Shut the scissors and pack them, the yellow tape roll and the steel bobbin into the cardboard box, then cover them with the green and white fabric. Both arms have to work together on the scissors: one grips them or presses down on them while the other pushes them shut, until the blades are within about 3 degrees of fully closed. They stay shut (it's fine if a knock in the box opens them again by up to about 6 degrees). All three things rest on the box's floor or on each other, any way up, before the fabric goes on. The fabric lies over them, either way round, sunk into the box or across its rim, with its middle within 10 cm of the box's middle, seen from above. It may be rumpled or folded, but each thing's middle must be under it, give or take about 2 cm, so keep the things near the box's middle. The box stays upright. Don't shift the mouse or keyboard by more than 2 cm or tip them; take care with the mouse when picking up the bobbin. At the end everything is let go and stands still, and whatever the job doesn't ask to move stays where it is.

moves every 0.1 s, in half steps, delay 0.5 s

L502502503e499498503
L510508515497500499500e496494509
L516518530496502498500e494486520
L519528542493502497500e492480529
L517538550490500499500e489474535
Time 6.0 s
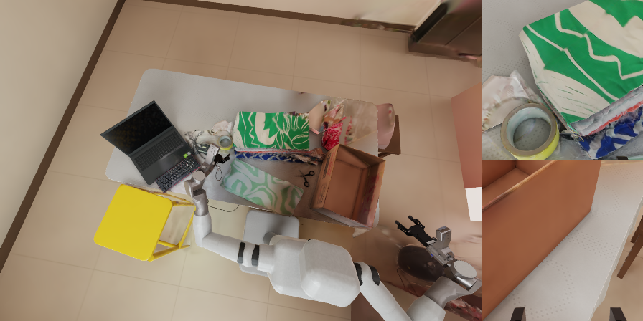C574 R708758242475557578595500531070e666728136 L473756336542557571586502449070e450761221

L512548554489496502500e486468537
L502556556488492503500e486464537
L485564552484488505500e486460537
L465566546484484508500e486456535
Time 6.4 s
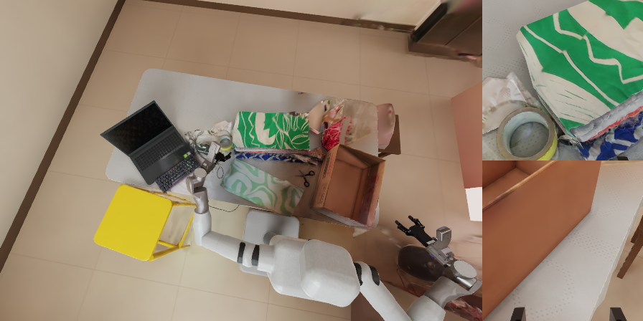C574 R708758242475557578595500531070e666728136 L475760341543558569585499448070e449759224

L446566538483482511500e485456528
L431564529484478512500e486458523
L423556520486478511500e487464517
L426546510489480512500e490470511
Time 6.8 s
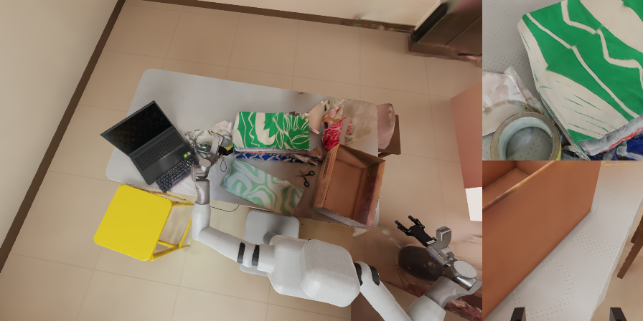C574 R708758242475557578595500531070e666728136 L475772353537565566589495455070e447752231

L438532506492484510500e493476507
L459516502496490505500e495484503
L481506500e497494499
L494500501
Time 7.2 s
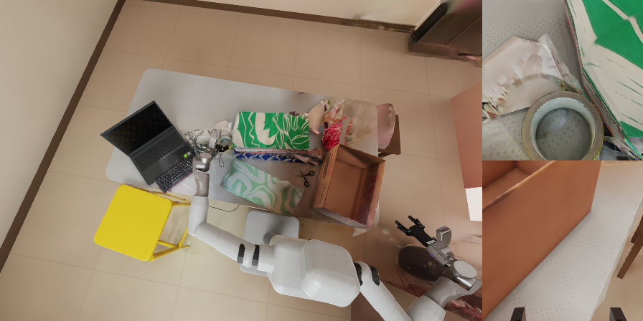C574 R708758242475557578595500531070e666728136 L462785358523574563595498469070e444745235

hold
hold
hold
hold
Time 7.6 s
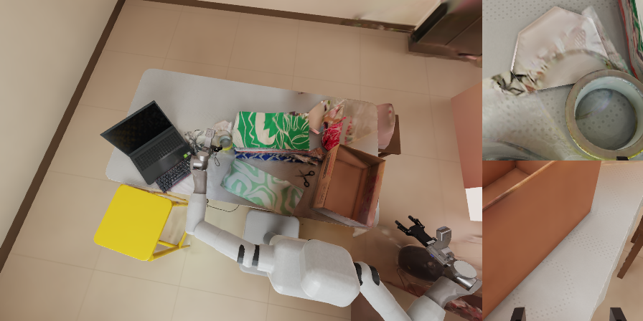C574 R708758242475557578595500531070e666728136 L455788359516577562597500475070e443742237

L507516515500500500465
L514534529500500500465
L522544536500500500476
L522542538500500500493
L518538536
L516538533
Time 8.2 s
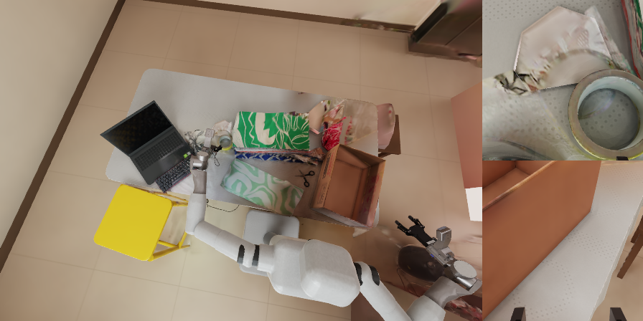C574 R708758242475557578595500531070e666728136 L455790361516577562597501475051e445743239

L510536531
L509536530
L506520517499500498464
L503506505499500498464
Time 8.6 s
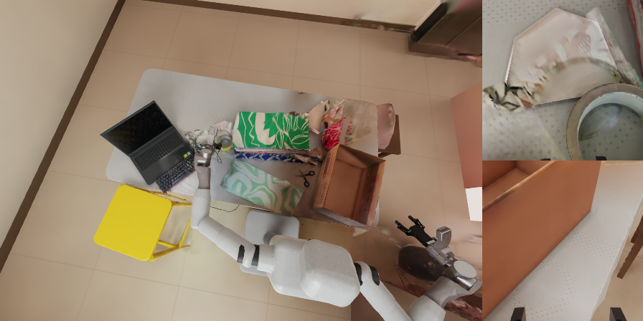C574 R708758242475557578595500531070e666728136 L458797367516577562597501475036e450746244

L498498501500500500477
L500498500500500500487
L500498500500500500487
L500498500500500500488
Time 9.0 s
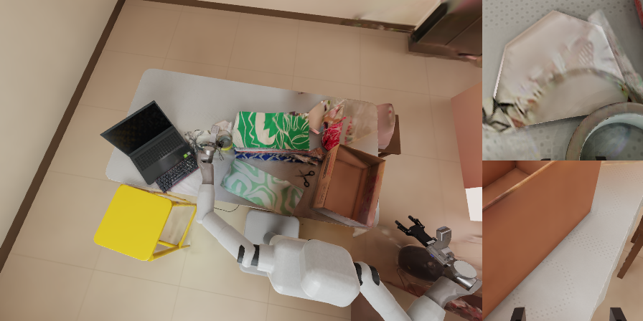C574 R708758242475557578595500531070e666728136 L460804372516577562597500474023e454748249

L486454492
L472410485
L474424495
L491468501
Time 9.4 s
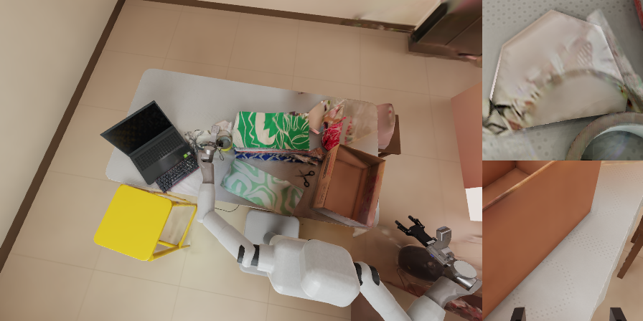C574 R708758242475557578595500531070e666728136 L460803371516577561597500474013e453746249

L503500498
hold
hold
hold
hold
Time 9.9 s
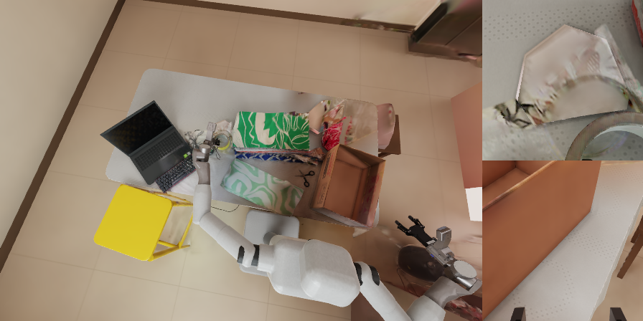C574 R708758242475557578595500531070e666728136 L456792370516577562597500475013e450743247

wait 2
L501498471500504500490
L501496441500508500490
L493496424499510503490
L494500452499508503490
L496500453501508502490
L502498440500510500490
L494498426499510503490
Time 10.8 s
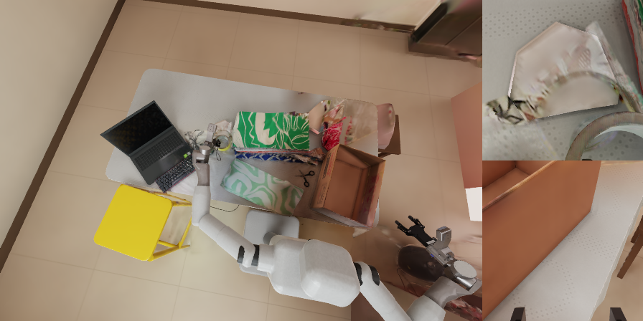C574 R708758242475557578595500531070e666728136 L457792365519577561596499472013e448743243

L507500428499512503490
L517502426500514504490e465384451
L518506442498512504490e478360480
L528514450495514508490
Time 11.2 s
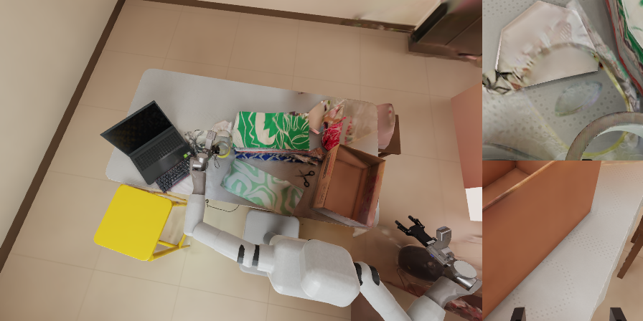C574 R708758242475557578595500531070e666728136 L457791353523577560594499466013e440737232

L542512450496514505490
L539506464498510504490e511414514
L545510477499510503490e507460512
L558510483499512503490
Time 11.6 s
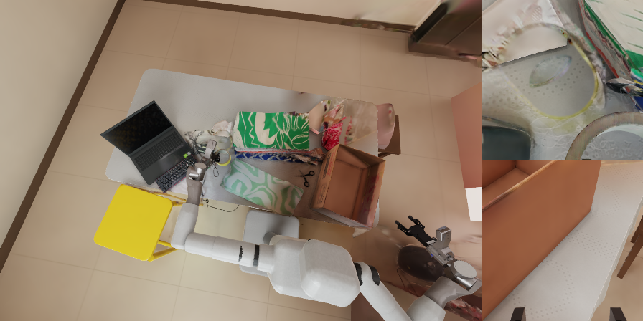C574 R708758242475557578595500531070e666728136 L462789340529576559590499457013e434718223

L570506484500512500490
L572504491500510500490
L576504493500510500490
L578502494501510497490
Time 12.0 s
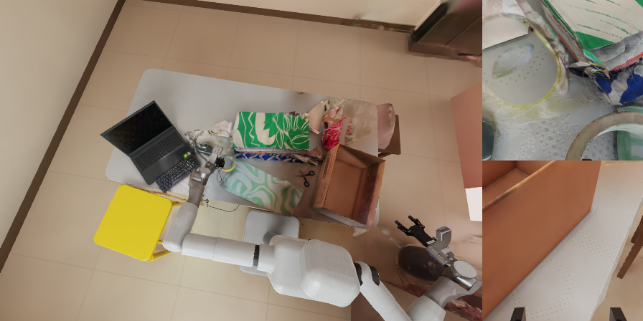C574 R708758242475557578595500531070e666728136 L471791334531577556587501450013e434705224

L548506494499506498490e509472525
L544510491498508501490
L560506494500508500490
L576504490501512502490
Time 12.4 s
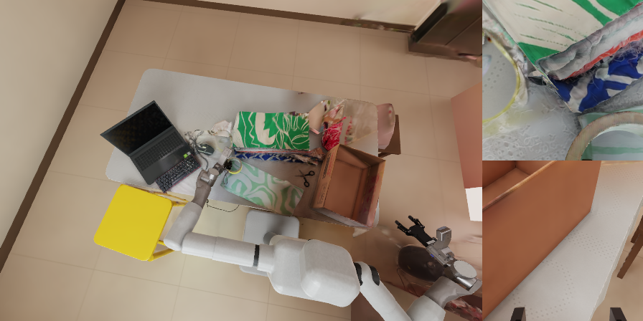C574 R708758242475557578595500531070e666728136 L485791332535577553583501444013e435706227

L547506492501508502490
L545506493500508500490
L558506495500508500490
L576504493500512500490
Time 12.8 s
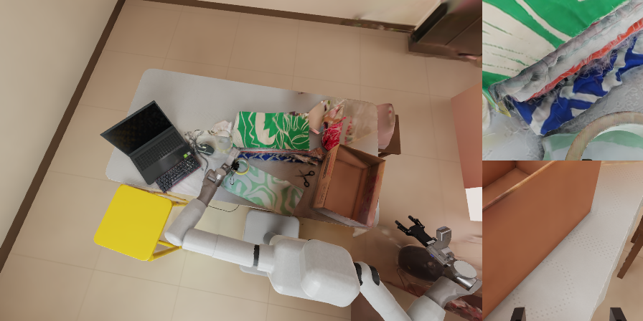C574 R708758242475557578595500531070e666728136 L494792331538577552581500441013e437703231

L548504494500508500490e508508521
L546504495501508502490e507514519
L560504494500508500490
L577504492500512500490
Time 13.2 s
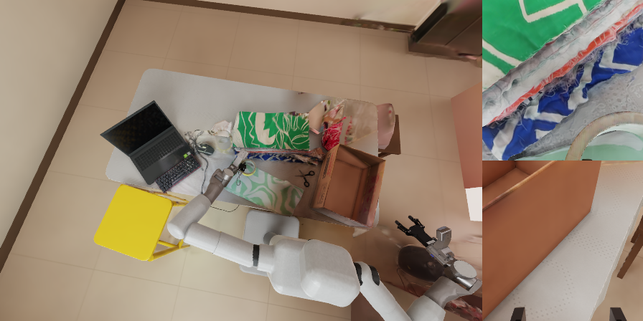C574 R708758242475557578595500531070e666728136 L506793330541577550577500436013e440699238

L547504496500506500490
L546504495500506500490e508518521
L561504495500508500490e511524526
L576502493501512497490
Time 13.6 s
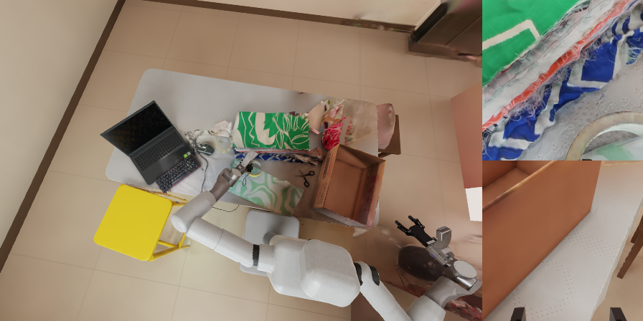C574 R708758242475557578595500531070e666728136 L519794328544577546572500431013e444699245

L546504495500508500490
L542508500500506500490
L558510502500506500490e523524533
L558510499502506499490e521530530
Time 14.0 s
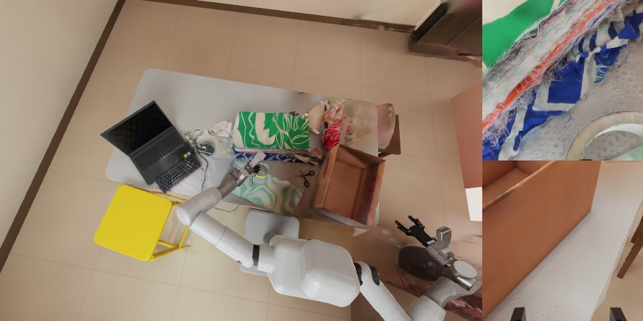C574 R708758242475557578595500531070e666728136 L530794327546577544568500427013e448699252

L558518502502506499490
L563528506500506500490
L544518503
L520520502
